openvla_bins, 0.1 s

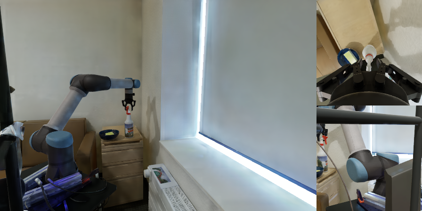R -288 36 1541, -2 99 13, 100 2 -3, 48. Camera 530, 1 -99 -14

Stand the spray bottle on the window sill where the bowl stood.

128 131 128 128 128 128 145
